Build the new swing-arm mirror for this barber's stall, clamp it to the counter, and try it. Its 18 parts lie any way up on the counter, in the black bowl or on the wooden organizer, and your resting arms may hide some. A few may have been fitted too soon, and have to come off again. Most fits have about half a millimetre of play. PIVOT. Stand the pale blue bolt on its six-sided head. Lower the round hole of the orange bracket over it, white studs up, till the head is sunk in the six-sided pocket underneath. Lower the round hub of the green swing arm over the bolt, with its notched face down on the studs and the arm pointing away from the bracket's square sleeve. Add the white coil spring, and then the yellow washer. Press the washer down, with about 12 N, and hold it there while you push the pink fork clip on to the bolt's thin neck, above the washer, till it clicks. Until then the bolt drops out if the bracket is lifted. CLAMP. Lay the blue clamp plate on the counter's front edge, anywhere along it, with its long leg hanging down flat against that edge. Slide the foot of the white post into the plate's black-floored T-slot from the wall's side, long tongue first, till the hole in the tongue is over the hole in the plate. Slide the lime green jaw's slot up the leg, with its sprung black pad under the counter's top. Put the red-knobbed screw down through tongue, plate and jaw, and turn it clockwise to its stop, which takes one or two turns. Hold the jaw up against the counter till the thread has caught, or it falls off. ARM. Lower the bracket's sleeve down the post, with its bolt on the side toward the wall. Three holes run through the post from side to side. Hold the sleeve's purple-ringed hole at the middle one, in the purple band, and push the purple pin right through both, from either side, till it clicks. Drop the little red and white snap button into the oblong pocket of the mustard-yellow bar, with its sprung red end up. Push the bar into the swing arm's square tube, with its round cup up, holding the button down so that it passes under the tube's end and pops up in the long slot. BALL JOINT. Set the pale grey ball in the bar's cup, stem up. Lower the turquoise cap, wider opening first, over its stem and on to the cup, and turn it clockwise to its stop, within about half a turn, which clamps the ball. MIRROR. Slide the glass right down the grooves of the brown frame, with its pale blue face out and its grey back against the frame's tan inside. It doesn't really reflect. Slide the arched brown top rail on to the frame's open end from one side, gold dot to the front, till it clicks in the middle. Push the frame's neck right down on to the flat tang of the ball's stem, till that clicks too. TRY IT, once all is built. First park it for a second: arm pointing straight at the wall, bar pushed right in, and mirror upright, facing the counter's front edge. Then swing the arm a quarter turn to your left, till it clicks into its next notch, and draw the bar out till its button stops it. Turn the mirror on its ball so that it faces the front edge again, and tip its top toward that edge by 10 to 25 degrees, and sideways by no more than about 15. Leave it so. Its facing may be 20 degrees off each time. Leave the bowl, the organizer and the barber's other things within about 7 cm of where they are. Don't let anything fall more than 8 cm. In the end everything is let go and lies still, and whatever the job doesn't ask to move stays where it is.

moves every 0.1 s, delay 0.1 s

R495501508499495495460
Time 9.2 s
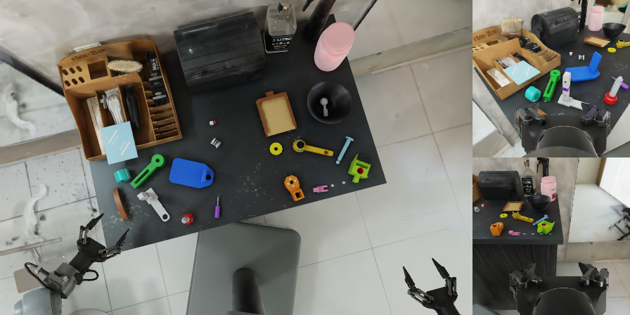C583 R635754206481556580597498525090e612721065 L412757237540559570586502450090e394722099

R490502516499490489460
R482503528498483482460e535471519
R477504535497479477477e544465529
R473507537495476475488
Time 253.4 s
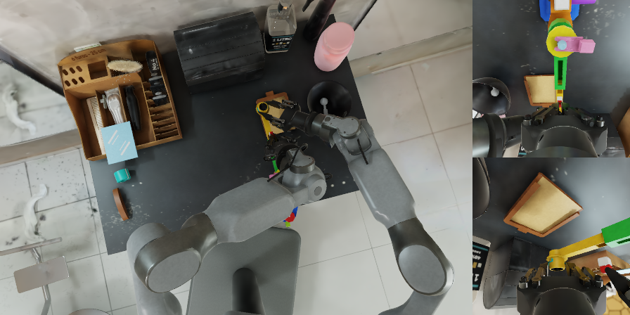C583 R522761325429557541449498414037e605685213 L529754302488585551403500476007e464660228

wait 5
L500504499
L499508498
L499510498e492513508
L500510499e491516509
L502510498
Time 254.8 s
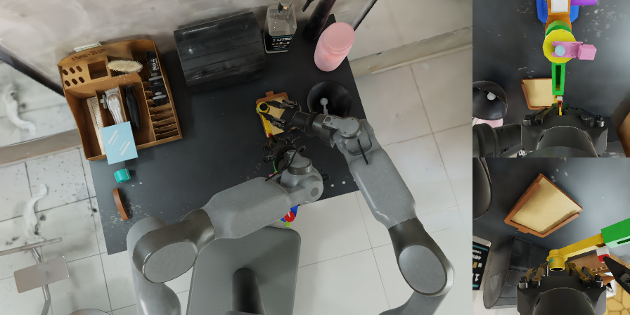C583 R523761325429557541449498414037e605685213 L528758302487584552403500476007e462665231

L502505498
L502503499
L502502499
L501502499
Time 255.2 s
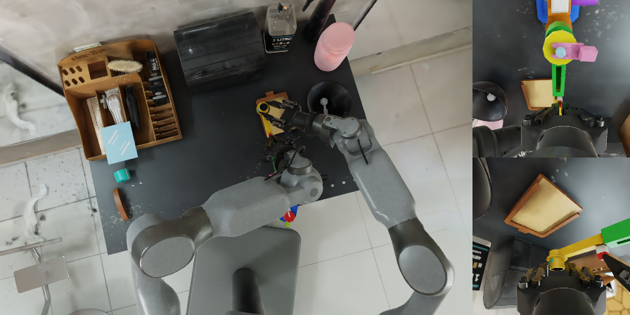C583 R523761325429557541449498414037e605685213 L529759302487585552403500476007e461667232

L501502499
hold
hold
L501501499500500499494
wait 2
L501500499
L502500499
L502500499e497506503
L502500500e497507503
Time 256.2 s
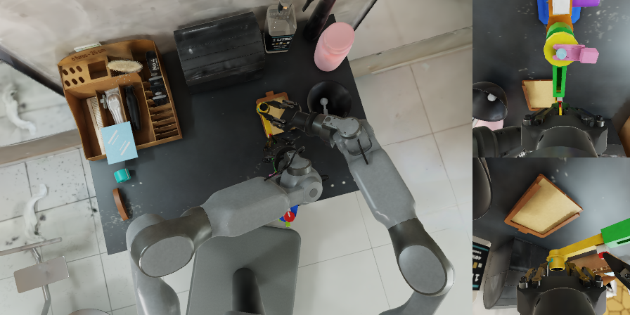C583 R523761325429557541449498414037e605685213 L530759301488585552403501477007e460668232

L500500502
L500499502
L499499502
L498499502
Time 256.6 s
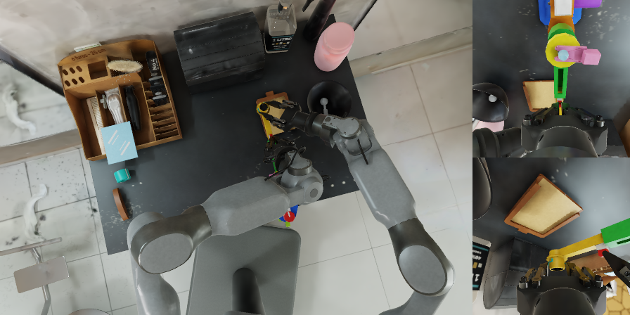C583 R523761325429557541449498414037e605685213 L529760301488585551403501476007e460669233

L497498502
L497498501
L498498500
L499499499
L499498499
L500498500
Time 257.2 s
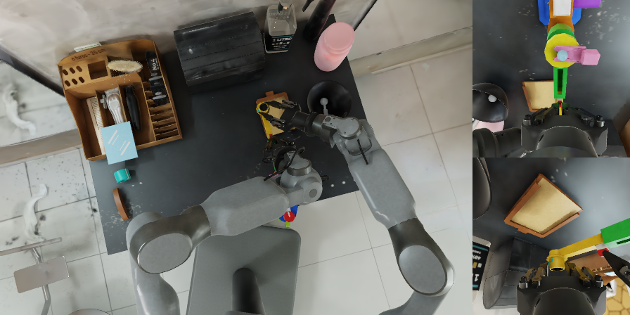C583 R522761325429557541449498414037e605685213 L529760301488585552403501476007e460669233

L501498500
L501498501
L501498502
L500498503e498504502
L499499503e497504502
L499499502
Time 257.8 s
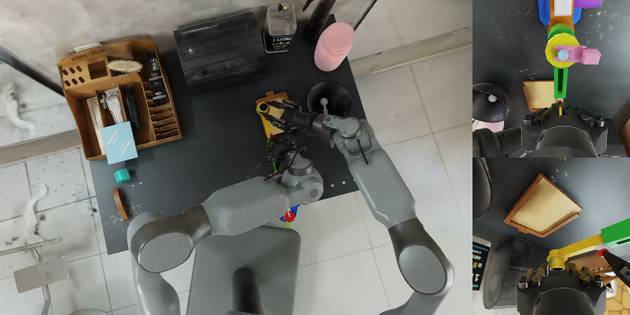C583 R523761325429557541449498414037e605685213 L530760301488585551403501476007e460670233

L499498500
L499498500
L499498501
L499498501
L499498501
L499498501
L499498501
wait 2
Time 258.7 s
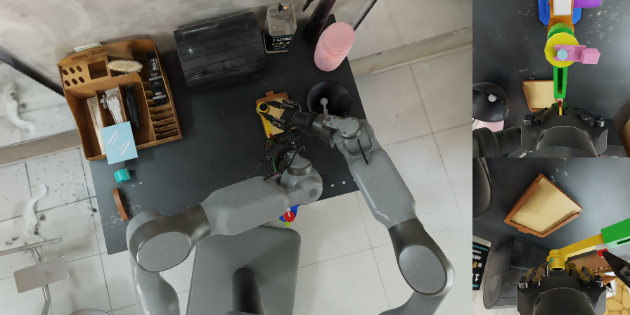C583 R522761325429557541449498414037e605685213 L529759301488585552403501476007e459670233

hold
L500502500
L500503500
L500505500
L500507500
L500506500
L500504500
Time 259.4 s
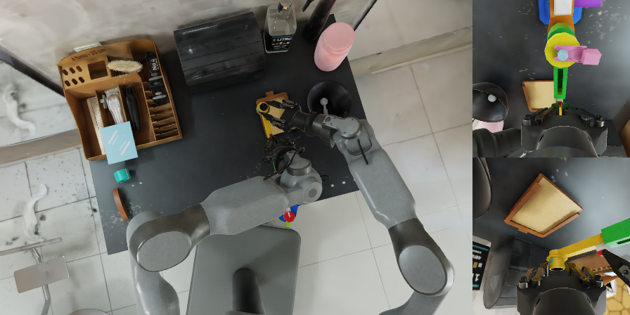C583 R523761325429557541449498414037e605685213 L529760301488585552403501476007e459671233

L499503500
L499503500
L500500500
hold
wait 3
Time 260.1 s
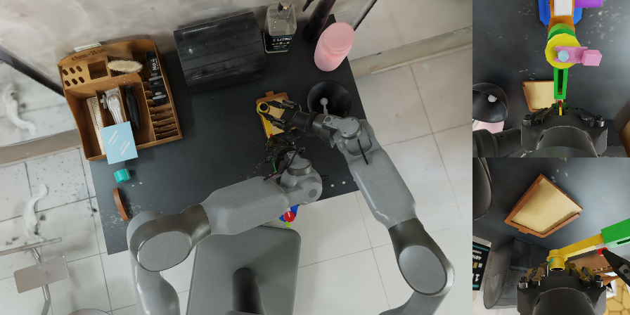C583 R523761325429557541449498414037e605685213 L530760301488585552403501476007e459671233

hold
hold
L500500500500500500514
L500500500500500500508
L500500500500500500505
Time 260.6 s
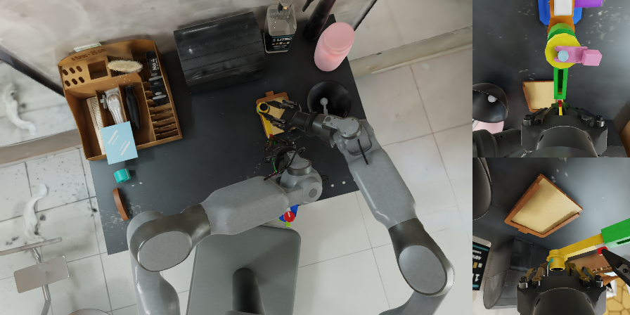C583 R523761325429557541449498414037e605685213 L529761302488585552403501476015e459671233

hold
hold
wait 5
L500494500
L500488500
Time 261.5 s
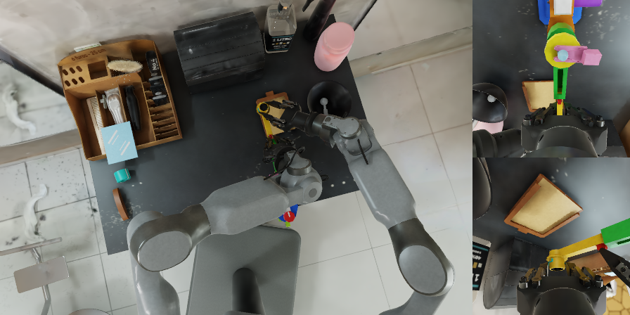C583 R523761325429557541449498414037e605685213 L529760301488585552403501476015e458671233

L501489501494492491500
L500494501488484482500
L497496505486480478500
L499498504485480478500
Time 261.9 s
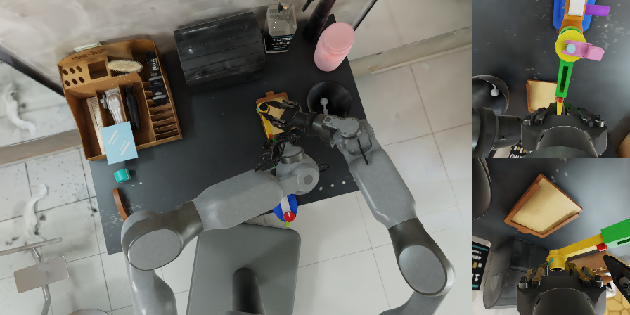C583 R523761325429557541449498414037e605685213 L529758301498593537410515459015e453674234

L500499504485481478500
L499499503486481478500
L499499504486480478500e476514500
L500499503485480478500e477515499
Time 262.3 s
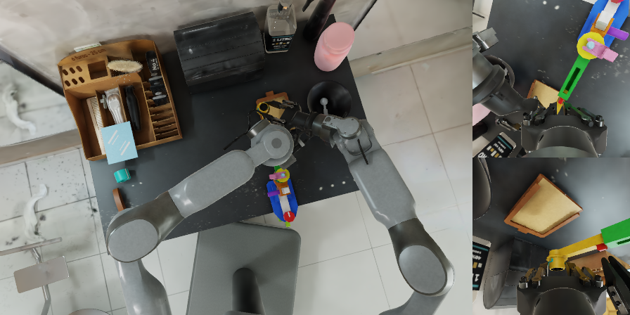C583 R523761325429557541449498414037e605685213 L530758300521596518433528432015e443682235

L498500504485480479500
L498501504485480478500
L499501503485481478500
L499500503485481478500
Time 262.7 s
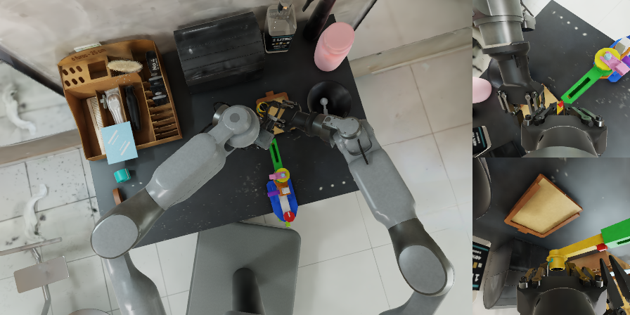C583 R523761325429557541449498414037e605685213 L530758301547588507464526410015e433691234

L499501503485481479500
L499501502485481479500
L499502501488485483485
L499503500492490488485
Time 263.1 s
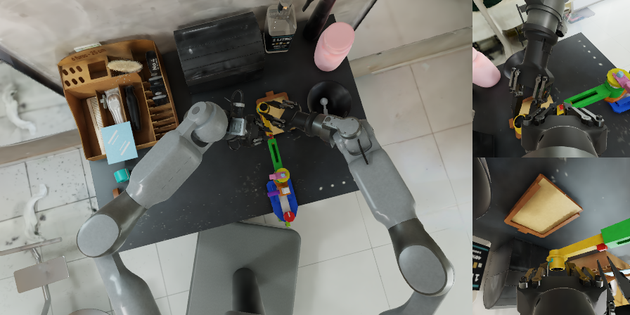C583 R523761325429557541449498414037e605685213 L529758302569572506495513401008e423701231

L502500499496496494493
hold
hold
hold
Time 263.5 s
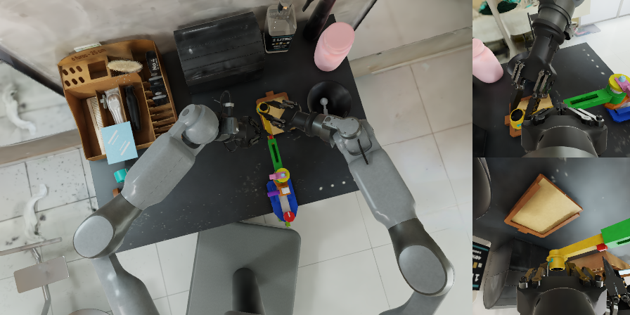C583 R523761325429557541449498414037e605685213 L530758302572569506499509400000e421705230

hold
R500502501499501501490 L500502501499499500500
R500505501498501501490 L500505501498499500500
R501507501498501500490 L500507501497500500500
R501507501498501500490 L500508500497500500500
R500506500498500500490 L500507501
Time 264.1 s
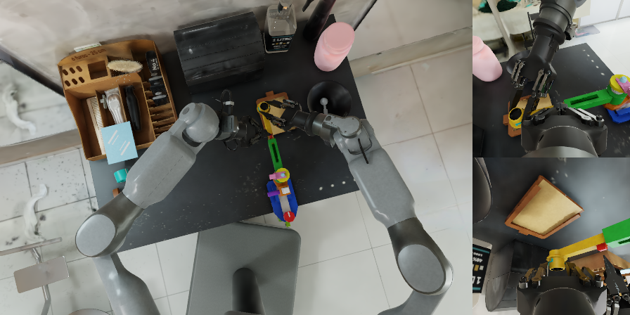C583 R523762326429557541448496415037e605686213 L530760302573569504499506400000e422706231

R500505499 L499507500498500500500
R499504499 L500507500
R500504499 L499507500e501496500
R500504498 L499507499e500495500
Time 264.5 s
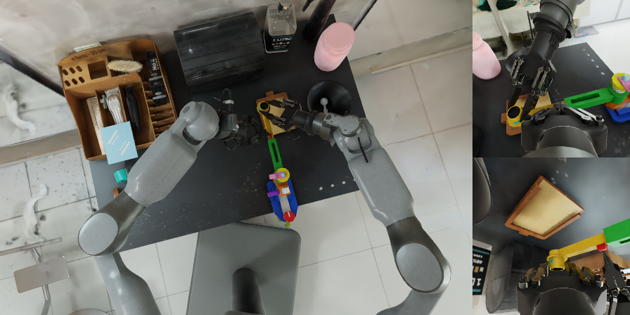C583 R523763326429557541448495415037e605687214 L530762302573568502499504400000e422706231

R500504498 L498507499
R500503499 L499507499
R500503499 L499508499
R500502499 L498509499
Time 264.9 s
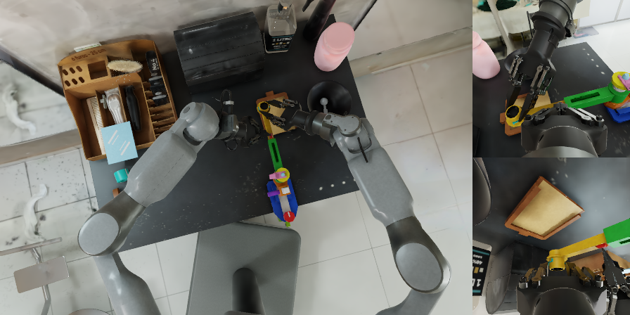C583 R523763326429557541448495415037e605687214 L530763302573568503499505400000e422705231

R500502499 L498508499
R500502499 L498508499499500502500
L497509498
L497508499
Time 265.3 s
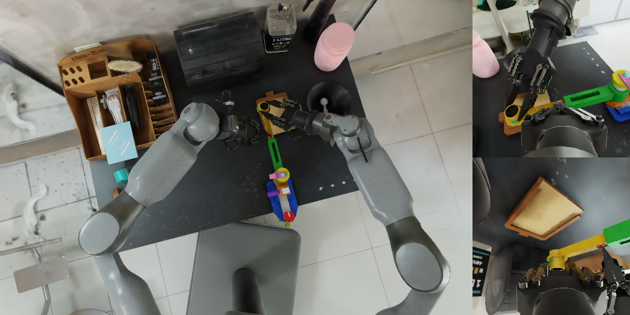C583 R523763326429558540448495415037e604687214 L530764302573569502499504400000e423706231

L497507499
L497507499
L497507499
L497507499
L497507499
L497507499
L497507499
L496509499
L495511499
L496510499
L496510499
L496510499
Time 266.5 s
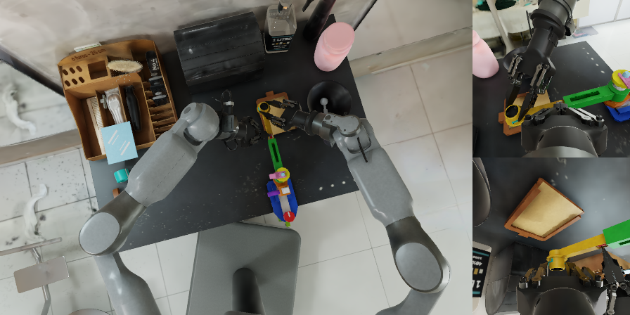C583 R523764326429558540448495415037e605687214 L530764302573568502499504400000e422706231

L496510499
L496510499
L496510499
L496510499
L496510499
L496510499
R500500498 L496509497
R500500496 L497508496
R500500495499500499490 L497508495
R501500495 L498507496
R500499497 L497507498
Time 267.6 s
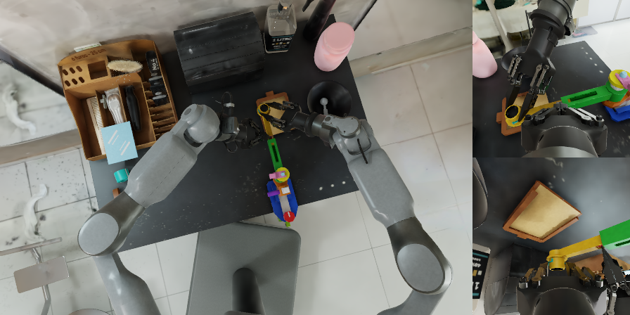C583 R523764324430559540448495415037e605686213 L530764300573569502499504400000e422706231

R500500497 L497507498
R500500496 L498506498
R500500496 L498506498
R500501495 L497506498e499495499
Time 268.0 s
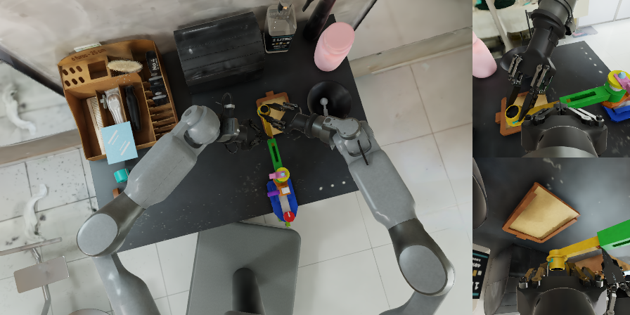C583 R524764323430559540447495415037e606685213 L531764300573569502499504400000e421705231

R500502494 L497506499e499494499
R500502495 L497507499
R501502495 L498506499
R501503494 L498506499
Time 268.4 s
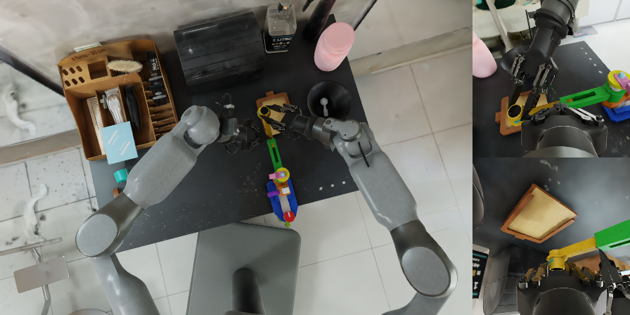C583 R523764322429558540448495415037e607685212 L530764300573569502499504400000e421704231

R501503495 L498506499
R500503496 L498506500
R500503497 L498506500
R500503497 L498506500
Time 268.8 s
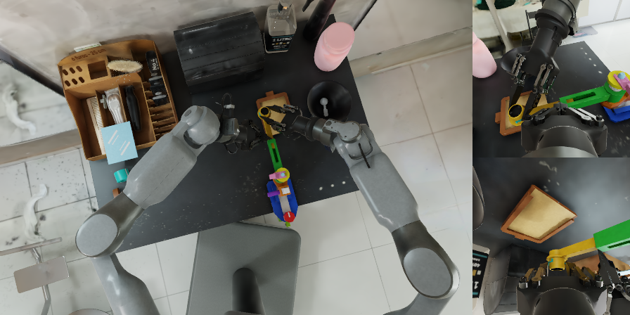C583 R524764322429558541447495415037e608685212 L530764300573569502499504400000e421703230

R500503497 L498506500
R500503497 L498506500
R500503497 L498506500
R500503497 L498506500
R500503497 L497502500
R500503497 L497497500
R500503497 L495484499501500501500
R500503498 L494472499503501500500
R500503498 L492471493513508501528
R500503498 L491478485522515503528
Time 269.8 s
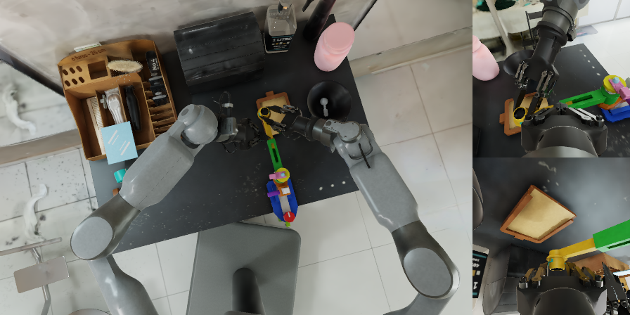C583 R524764322429558540448495415037e608685212 L528756299572570505495512401005e418700228

R500503498 L493485479525518504522
R501503498 L494490478526518504506
R501503498 L494493478526518503500
R500503498 L494495477525518503500
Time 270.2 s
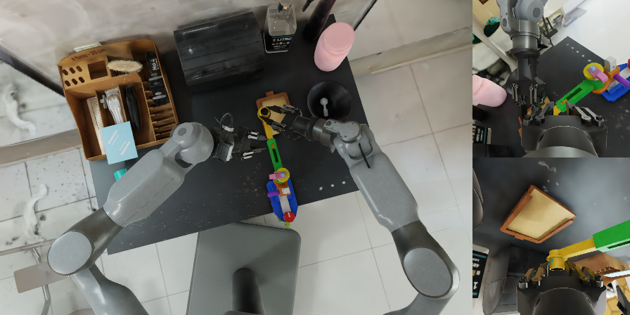C583 R524764322429558540448495415037e608685212 L524750293570570514470547417027e408696222

R500503498 L495496477525517504500
R501503498 L496496477525517504500
R500503498 L496496476525518504500
R500503498 L495497477525518504500
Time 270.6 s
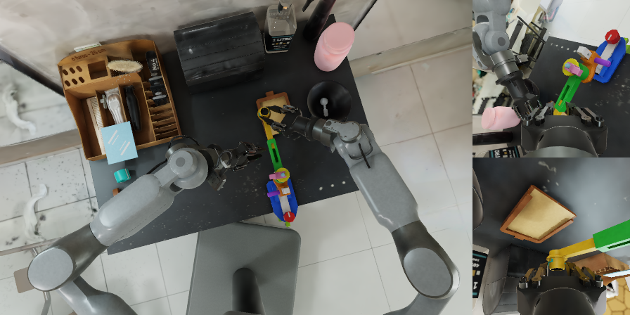C583 R524764322429558540448495415037e608685212 L522748285571567522450570449027e399696214

R501503498 L496498477525518503500
R501503498 L496499477525517503500
R500503498 L496500476525517504500
R500503498 L497500475524518504500
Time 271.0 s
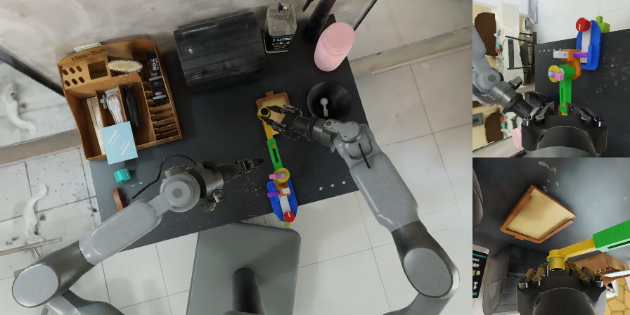C583 R523764322429558540448495415037e608685212 L520746278574561530438578493027e391698205

R500503498 L497501476524518504500
R501503498 L496502478524517504500
R501503498 L497502477524517503500
R500503498 L497503477524517503500
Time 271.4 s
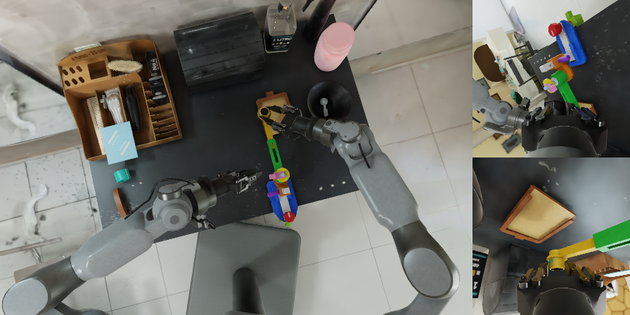C583 R523764322429558540448495415037e608685212 L518745270578553532438569537027e385701196

R500503498 L497504477524517504500
R501503498 L498504477524517504500
R501503498 L498504478524517504500
R500503498 L498504480523517504500
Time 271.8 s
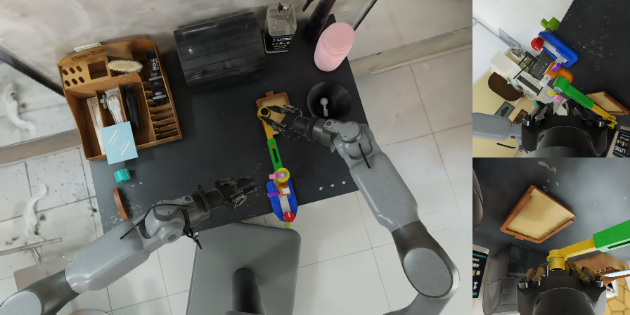C583 R523764322429558540448495415037e608685212 L517746262583546530449544574027e381703189

R500503498 L500505481524517504500
R501503498 L501505482524516503500
R501503498 L508509483522516503500
R500503498 L515512486521515503500
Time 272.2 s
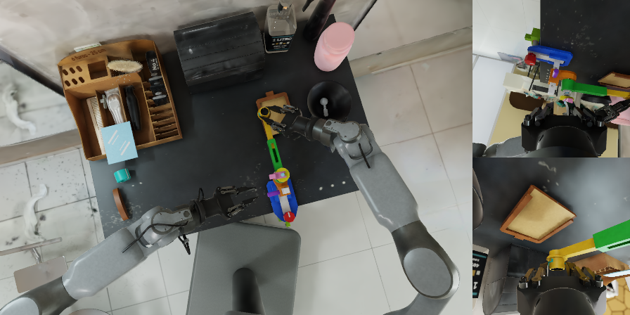C583 R523764322429558540448495415037e608685212 L518747255588540525468510594027e381705188

R500503498 L533520498511508502500
R501503498 L548526509
R501503498 L540520507
R500503498 L523514505
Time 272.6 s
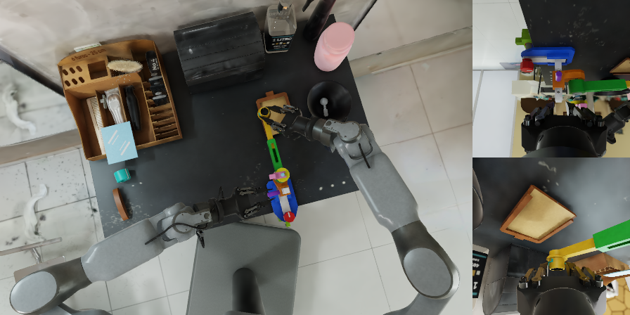C583 R523764322429558540448495415037e608685212 L534754256589539523475500597027e387705199

R500503498 L508507504
R501503498 L503504501
R501503498 L499502501
R500503498
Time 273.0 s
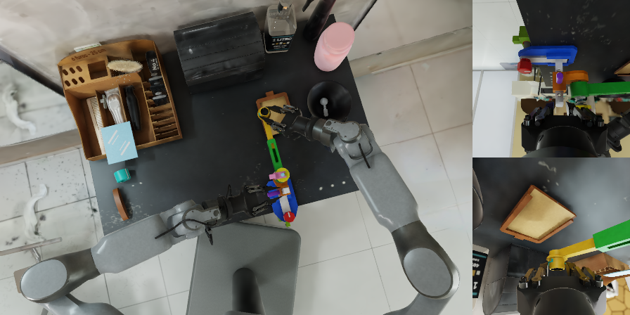C583 R523764322429558540448495415037e608685212 L536755257589539523475500597027e390706204

R500503498
R501503498
R501503498
R500503498
R500503498
R501503498
R501503498 L503502501
R500503498 L507503502
R500503498 L512505502
R501503498 L514505503
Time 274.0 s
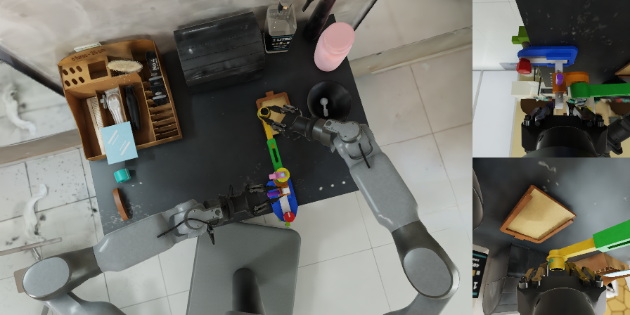C583 R523764321429558540448495415037e608685212 L539757258589539523475500597027e392706206

R501503498 L511505503
R500503498 L507503502
R500503498 L503502501500501500480
R501503498 L501500500500501500480
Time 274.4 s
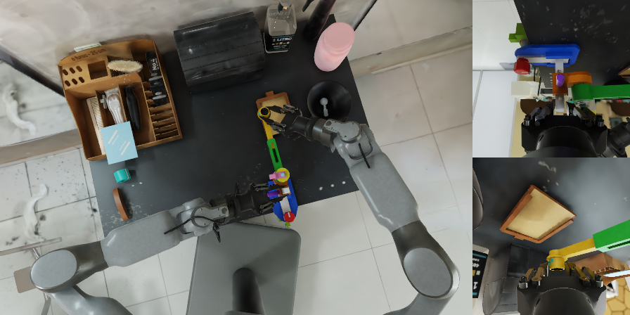C583 R523764321429558540448495415037e608685212 L542758259589539522475501597021e394707209

R501503498 L500500501500500500487
R500503498 L500500501500500500490
R500503498 L500500500500500500490
R501503498 L500500500500500500490
R501503498 L498502504500499501490
R501503498 L496503508501498501490
R501503498 L494505511501497502490
R500503498 L492506514501496502490
R500503498 L492506513500496502490
R501503498 L492506513500497502490
R501503498 L492506513501497502490
R500503498 L492506513501497502490
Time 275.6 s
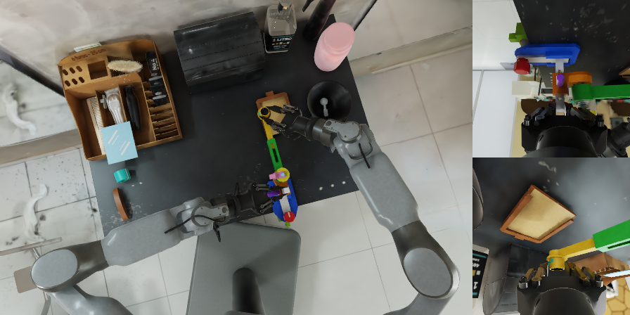C583 R524764322429558540448495415037e608685211 L542758259589539522476501597018e395707210

R500503498 L492506512501497502490
R500503498 L492506512500497502490
R500503498 L492506513500496502490
R500503498 L492506513501496502490
R500503498 L492506512501497502490
R501503497 L492506512501497502490
R502504493498499500490 L492506512501497502490
R502505490 L492506512501497502490
R502507488501499500490 L492506512500497502490
R503508488503500500490 L492506512500497502490
R504510487501498499490 L492506512500497502490
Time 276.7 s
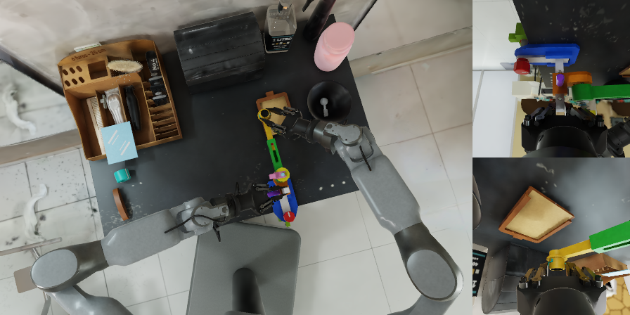C583 R524763320429556542448497415037e610684210 L542758259589539522476501597018e395707210

R505510485496496498490 L492506512501497502490
R506510487496497498490 L492506512501496502490
R507510489498500499490 L492506512501496502490
R506511487500504500490 L492505512501497502490
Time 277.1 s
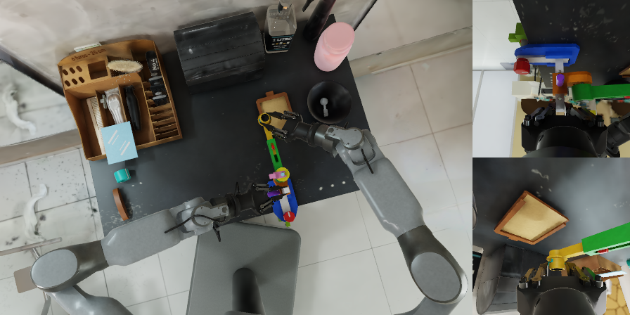C583 R524764316427556539451496413037e612683209 L542758259589539523475501597018e395707210

R507511487500505499490 L492505512500497502490
R506510484497500499490 L492506512500497502490
R504510482495495500490 L492506512501497502490
R506510485496495499490 L493506512501497502490
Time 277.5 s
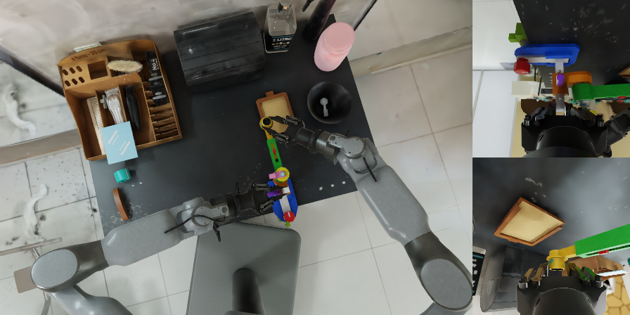C583 R525763312427555539450495413037e616682206 L542758259589539522475501597018e395707210

R508510488501499498490 L493506512501497502490
R508511488503504497490 L492505512501497502490
R508511487500506497490 L492505512501497502490
R506509484496502498490 L492506512500497502490
